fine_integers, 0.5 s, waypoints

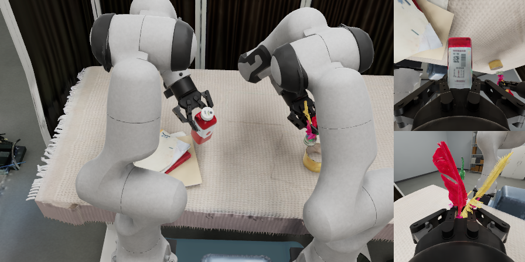R 402 -250 157, -76 -51 -41, -56 83 -1, 7. L 414 110 146, -58 -54 -61, 61 -79 11, 51. Camera -516 67 1098, 68 5 -73, 7 -100 0
40152,-25030,15742,5834,-19238,3901,746,41386,11033,14591,24128,7516,-11160,5080

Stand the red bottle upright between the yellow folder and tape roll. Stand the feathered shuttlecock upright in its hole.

39770,-27949,13498,5071,-17798,3945,0,37642,3922,14665,21085,8663,-14178,1126
